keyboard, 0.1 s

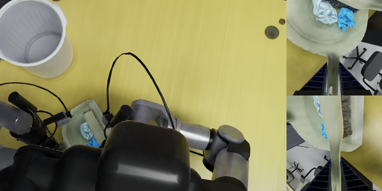R -116 1227 29, -41 87 -26, 81 48 33, 22. L -297 1237 48, 36 89 -27, 57 -44 -69, 26. Camera 1300, 0 98 19, 100 0 0

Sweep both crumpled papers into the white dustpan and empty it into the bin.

R> d4 r7 w3 x22 L> r4 w1 x26
